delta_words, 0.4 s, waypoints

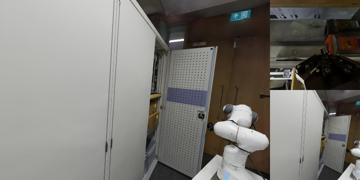R 1038 530 1413, -37 1 93, -1 100 -1, 0. Camera 686, 1 8 100, 100 -7 0

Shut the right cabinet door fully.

R left 56 up 9 near 65 ccw 7 close 1
